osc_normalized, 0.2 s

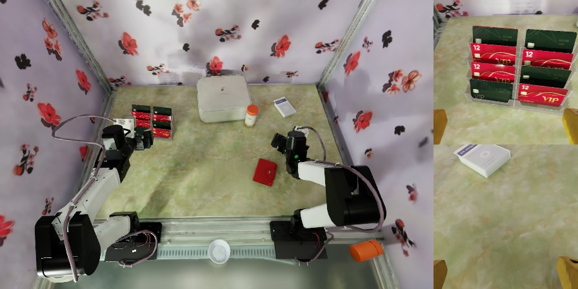R 358 -322 61, 79 -21 -58, -36 -92 -16, 88. L 352 313 155, 87 3 -49, 2 -100 -2, 91. Camera -113 -2 851, 50 -1 -86, -1 -100 0

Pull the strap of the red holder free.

[-0.037, 0.035, 0.005, 0.090, 0.055, -0.079, -0.88, -0.047, -0.116, 0.028, -0.043, 0.091, -0.058, -0.83]
